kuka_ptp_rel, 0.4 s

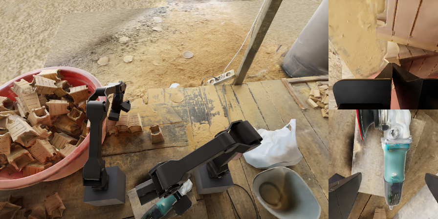R joints 109 83 57 -65 0 167, -76 -39 262, 0 -1 -100, -85 -53 1, 86. L joints -8 149 106 -54 -20 87, 442 257 78, -6 35 -93, -99 9 10, 0. Camera -192 -24 1009, 56 -4 -83, -10 -99 -2

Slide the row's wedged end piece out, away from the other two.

L: PTP_REL {A1 -0.09, A2 -4.58, A3 -10.16, A4 5.60, A5 0.00, A6 -0.09}
